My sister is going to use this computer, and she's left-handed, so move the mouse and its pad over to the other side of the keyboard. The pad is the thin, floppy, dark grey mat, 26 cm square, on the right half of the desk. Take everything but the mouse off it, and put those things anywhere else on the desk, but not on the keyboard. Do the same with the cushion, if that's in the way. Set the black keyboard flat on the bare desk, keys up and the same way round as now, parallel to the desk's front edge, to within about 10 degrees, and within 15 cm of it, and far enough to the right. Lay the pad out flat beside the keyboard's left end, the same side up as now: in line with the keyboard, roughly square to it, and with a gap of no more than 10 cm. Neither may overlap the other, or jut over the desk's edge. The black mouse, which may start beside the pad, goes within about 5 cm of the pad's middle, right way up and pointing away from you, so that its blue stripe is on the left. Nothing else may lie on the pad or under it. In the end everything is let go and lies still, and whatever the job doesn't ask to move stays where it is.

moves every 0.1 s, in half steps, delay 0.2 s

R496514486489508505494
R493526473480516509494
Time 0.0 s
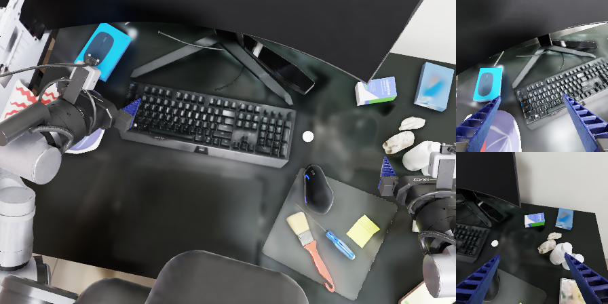C575 R589723306499557582600499502104e588697188 L439726344542559569586501448103e398713241

R488528470475520508491
R488530468473522509494
R485530467474520511491
R487532466472520511493
R487532466471522509490
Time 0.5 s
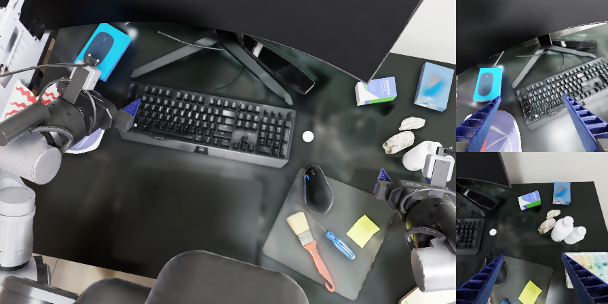C575 R587732297506575566598508482091e589698193 L439726344542559569586501448103e398713241

R489532466471522509493
R487534466472522511491
R485536467472522511493
R485536467472522511491e518478530
R487534464472522513494e525470526
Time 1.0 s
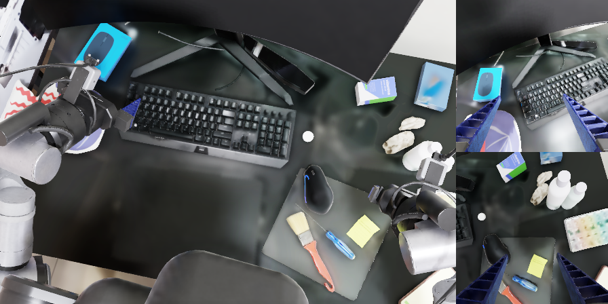C575 R585741287510590542591509459076e590697202 L439726344542559569586501448103e398713241

R492534463471522509500
R490534463471520509500
R491520482484512508500e515478517
R494516485487512507500e521470511
R497518480485512504500
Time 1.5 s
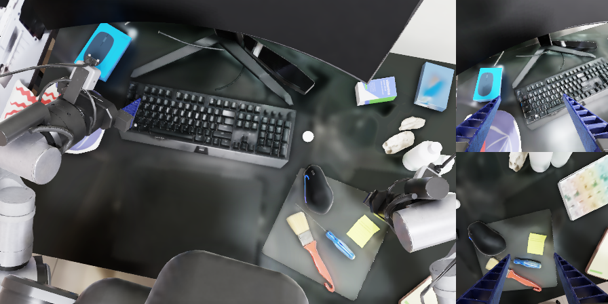C575 R581749278505598518580507440070e593694209 L439726344542559569586501448103e398713241

R493520479483510506500
R492514486487508505500e511478512
R495510489491508504500e519470510
R502508491492506502500
R498510492492506502500
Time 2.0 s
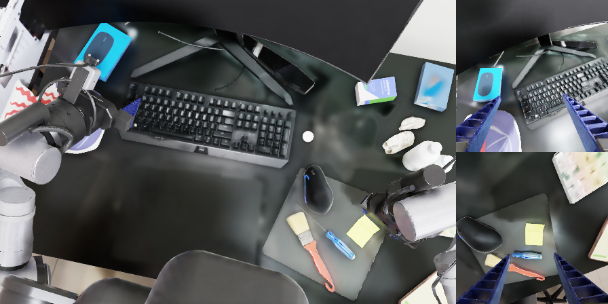C575 R580753274502600507574503433070e595689211 L439726344542559569586501448103e398713241

R496508491492506502500e512478507
R494508491493506504500e517470508
R502508491494504502500
R500506494
hold
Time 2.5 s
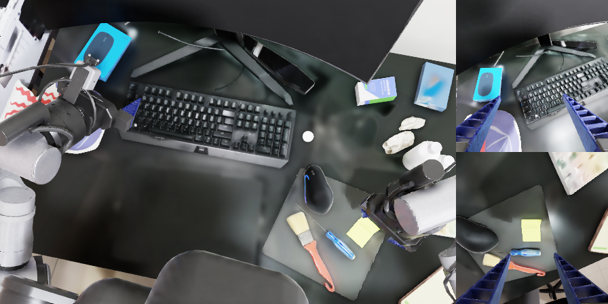C575 R579755272500600501571500430070e598685213 L439726344542559569586501448103e398713241

Re507484504
Re507484504
hold
hold
hold
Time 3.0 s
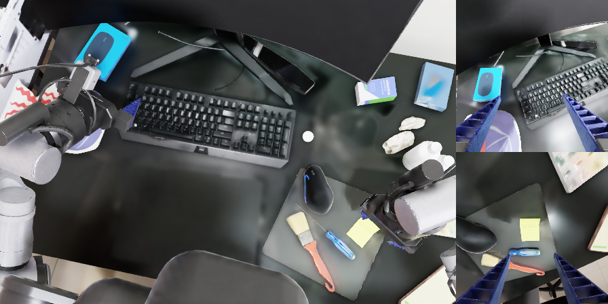C575 R579755272500600500571500429070e599683213 L439726344542559569586501448103e398713241

hold
R499520502
R497538503500502500500
R496554501
R498558499
R495556497e493512504
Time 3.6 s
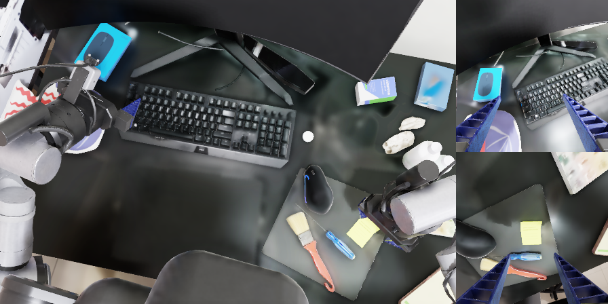C575 R579762273500600501570500429070e597685214 L439726344542559569586501448103e398713241

R496550499e493510506
R500538500498502501500
R498528501
R501524502
R499520502
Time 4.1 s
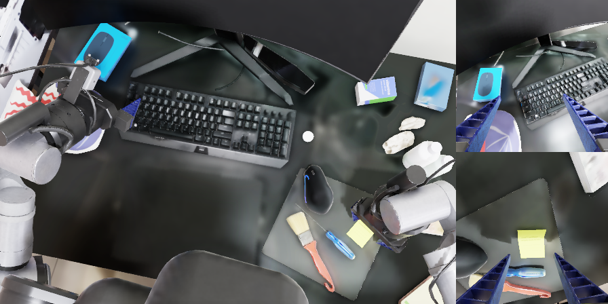C575 R579773272500600500570500428070e595689214 L439726344542559569586501448103e398713241

R498516501
R498514501
R500510500
R500510500
R498512501
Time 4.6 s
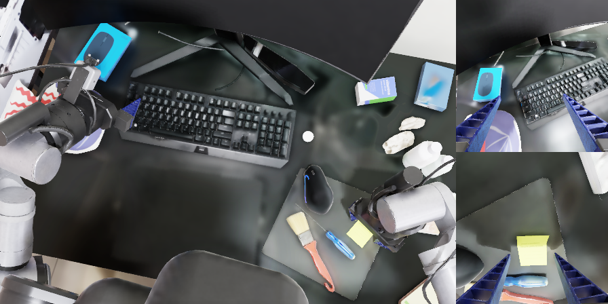C575 R579777273500600500570500428070e594691215 L439726344542559569586501448103e398713241

R498514499
R499510498
R499504498500500500465
R499502498500500500465
R498502499500500500479
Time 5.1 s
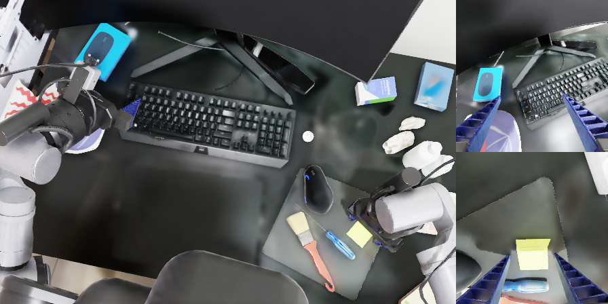C575 R579779273500600500570500428057e593691215 L439726344542559569586501448103e398713241

R499502498500500500492
R499502496
hold
hold
hold
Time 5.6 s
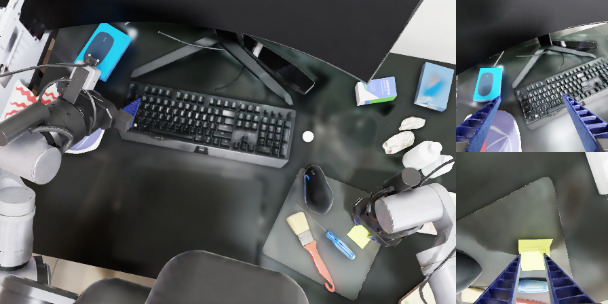C575 R578779273500600500570500428036e593691215 L439726344542559569586501448103e398713241

hold
R499496498500500500529
R500490500500500500529
R505490503500500500518
R509490510500498500500
R514492515
R515494517
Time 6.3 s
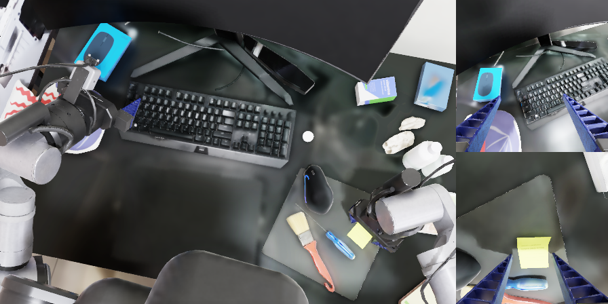C575 R579778273500600499570500429065e594691215 L439726344542559569586501448103e398713241

R512496515
R508500514
R508502514
R505500513
R503504510
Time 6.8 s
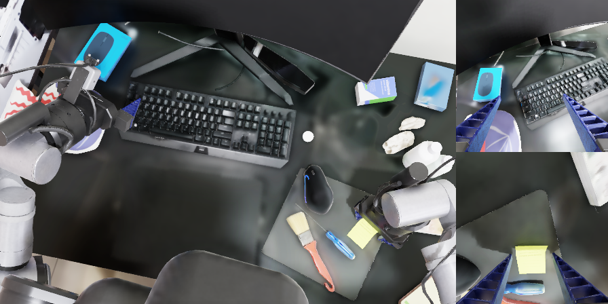C575 R582778275500600499570499429065e593691217 L439726344542559569586501448103e398713241

R500508508
R498504507502500499472
R500500506502500499472
R502500501500500500483
R502500501500500500491
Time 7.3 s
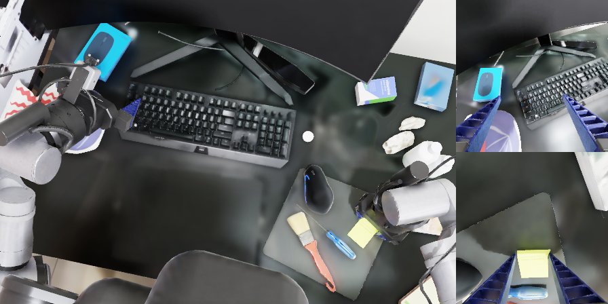C575 R582779276500600500570500429047e593691218 L439726344542559569586501448103e398713241

R502498501500500500491
R502498501500500500491
hold
hold
hold
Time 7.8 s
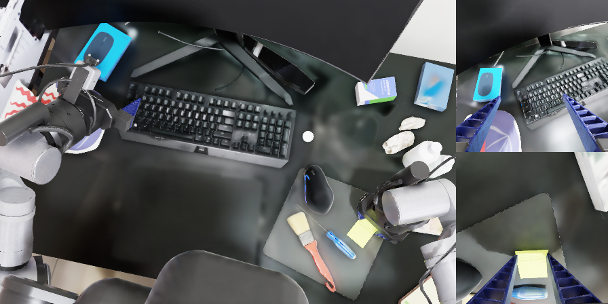C575 R582779276500600500570500429047e593691218 L439726344542559569586501448103e398713241

hold
L486504502496488499500
L472510503493476496500
L468510502490470494500
L461512502490466494500
R500486500 L464508503491466496500
R502474499 L463510501490466494500
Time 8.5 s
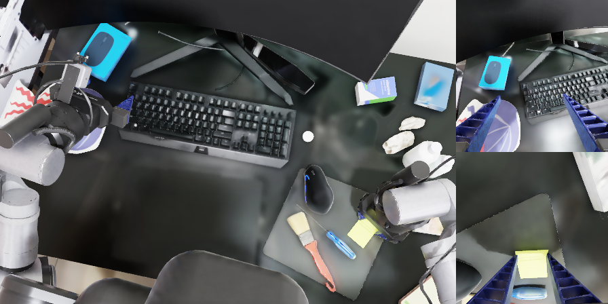C575 R582779276500600500570500429047e593691217 L431729345528563573595495468103e401715241

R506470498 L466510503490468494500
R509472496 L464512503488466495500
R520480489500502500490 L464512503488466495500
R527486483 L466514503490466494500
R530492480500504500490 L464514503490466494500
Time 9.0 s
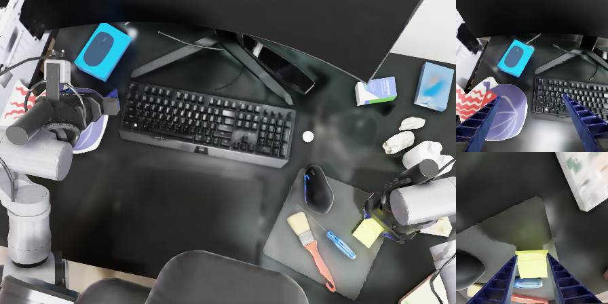C575 R585773275500600500570500428047e596688216 L421732346507569572599489501103e406716244

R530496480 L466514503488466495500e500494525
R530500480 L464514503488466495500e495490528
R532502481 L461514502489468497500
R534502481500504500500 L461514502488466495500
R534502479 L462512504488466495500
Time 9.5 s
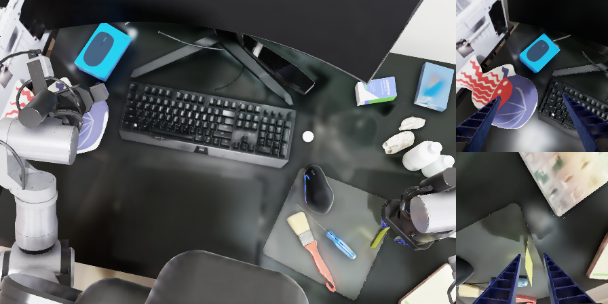C575 R595771270500600500569500427037e599684211 L409736346487577563592486537103e409715251

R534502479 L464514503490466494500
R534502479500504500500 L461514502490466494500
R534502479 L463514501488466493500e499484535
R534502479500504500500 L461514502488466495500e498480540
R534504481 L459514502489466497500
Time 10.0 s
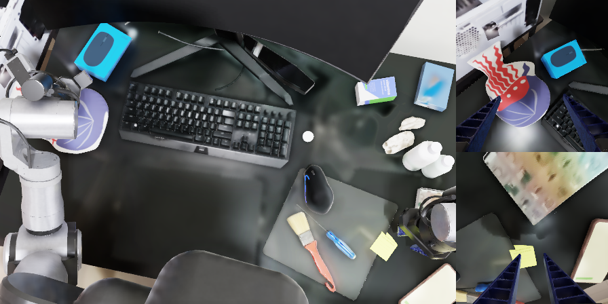C575 R603771265500600500567500426037e600682207 L400739346474583550577486563103e411713259

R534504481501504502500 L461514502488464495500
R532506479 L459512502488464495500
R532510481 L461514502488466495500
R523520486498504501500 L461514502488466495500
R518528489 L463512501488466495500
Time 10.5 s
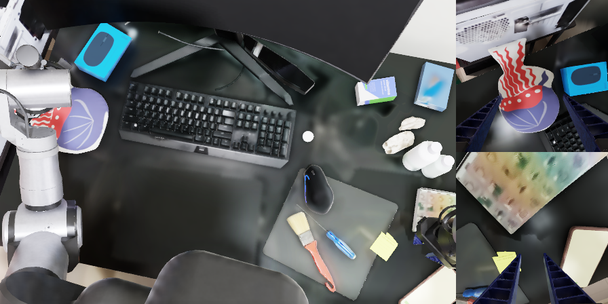C575 R611772261500600500566500425037e601680205 L390743347465588531552491585103e412708268

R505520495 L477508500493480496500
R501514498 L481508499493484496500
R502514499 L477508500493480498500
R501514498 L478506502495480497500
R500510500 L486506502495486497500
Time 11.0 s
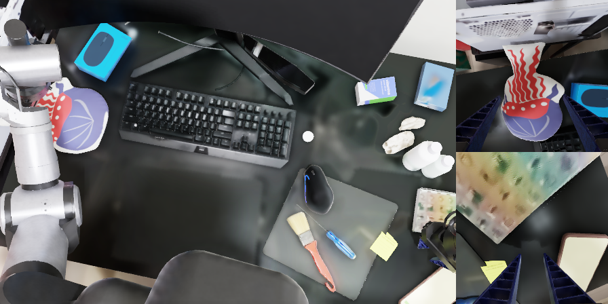C575 R614777259500600499564500423037e600682205 L382745347462591516532496595103e413702276

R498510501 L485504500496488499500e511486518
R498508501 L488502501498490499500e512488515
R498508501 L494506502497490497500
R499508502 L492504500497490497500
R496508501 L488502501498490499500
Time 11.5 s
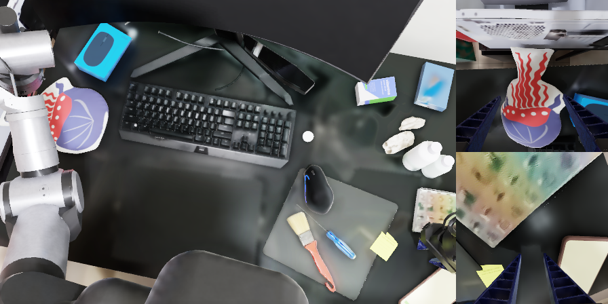C575 R615779259500600500564500423037e600683205 L379746347463592509521499598103e414698280

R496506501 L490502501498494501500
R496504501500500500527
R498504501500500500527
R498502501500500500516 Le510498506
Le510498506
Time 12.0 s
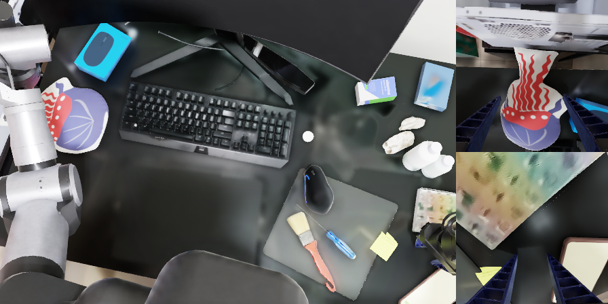C575 R615779259500600499564500423062e600683206 L377747347462592506517500599103e414696282

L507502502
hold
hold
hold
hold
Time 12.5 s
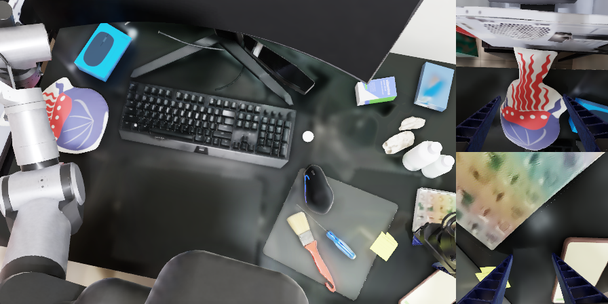C575 R614780259500600499564500423064e600683206 L378747347463593506517500599103e415696282

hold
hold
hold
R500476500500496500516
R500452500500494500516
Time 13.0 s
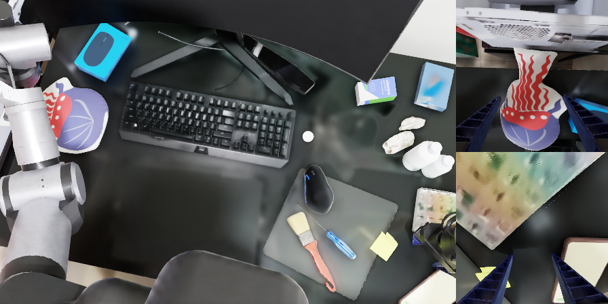C575 R614780259500600500564500423064e600682205 L378747347463593506517500599103e415696283

R496446501502488499513
R486454502500480500505
R485472500498472501500
R490486503500466500500
R488492501500462500500
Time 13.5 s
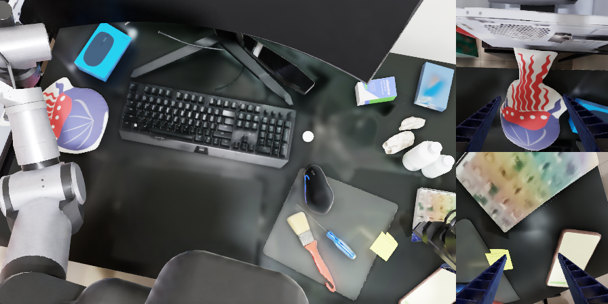C575 R612769260500600500575500434083e602678203 L378747347463593506517500599103e415696283

R488492503500462500500
R488492503500464500500
R490494503499464498500
R488496503499462498500
R486496504500462500500
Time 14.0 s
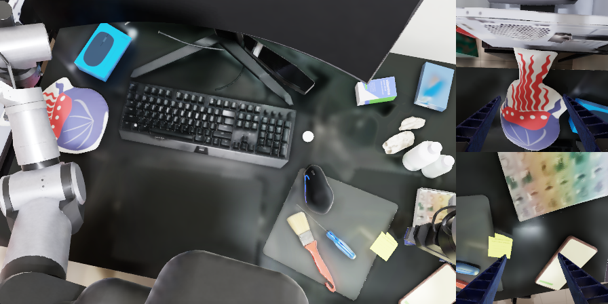C575 R609768261500600500593500464083e603676204 L378747347463593506517500599103e415696283

R486496502500464500500
R486496504500464500500
R486496504500462500500
R487496505499462498500
R487496505499464498500
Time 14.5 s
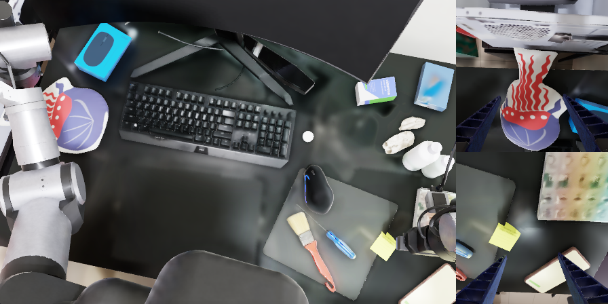C575 R605767261499600500600501498083e603675204 L378747347463593506517500599103e415696283

R486496504500464500500
R488496501500462500500
R486496504499462498500
R485496506499464498500
R486496504500464500500
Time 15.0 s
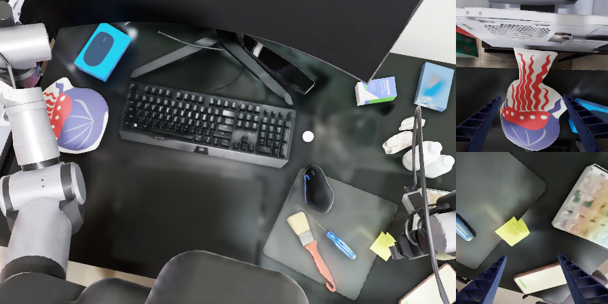C575 R601767263500600500595500532083e603675205 L378747347463593506517500599103e415696283

R486496502500462500500
R488496503500464500500
R493496504500480500500e498506501
R495496503499482498500e498506501
R490500501498476501500
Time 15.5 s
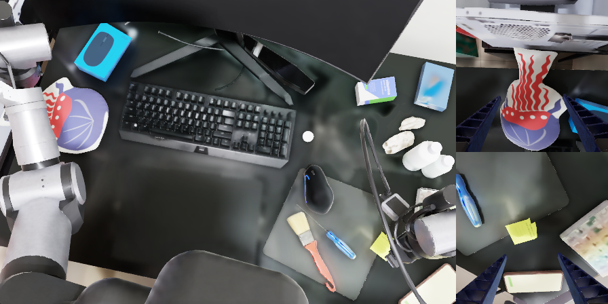C575 R597766264500600500581500558083e603674206 L378747347463593506517500599103e415696283

R490500501498476501500
R490498503500476500500
R490498501500474500500
R494498502500484500500
hold
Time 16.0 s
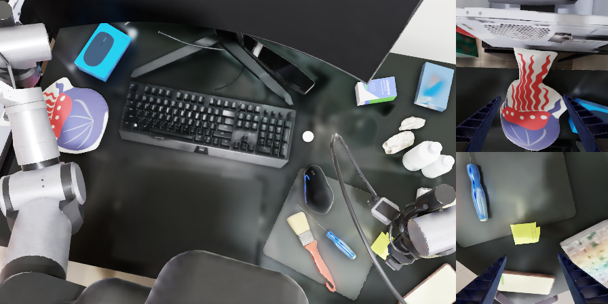C575 R594766264500600500566501575083e603675206 L378747347463593506517500599103e415696283

hold
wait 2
R501518496
R500538494499498498500
R497532490
R498528492
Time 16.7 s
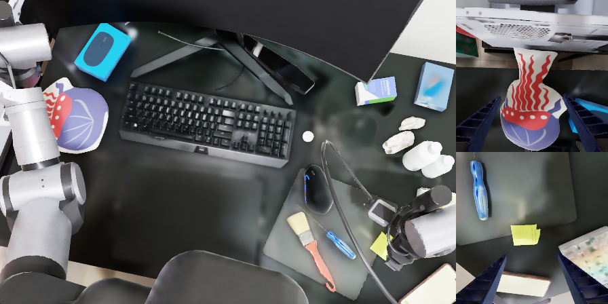C575 R594769264501600500564499577083e603676206 L378747347463593506517500599103e415696283

R500530494
R497532490499498502500
R498524494
R500516494
R499514496
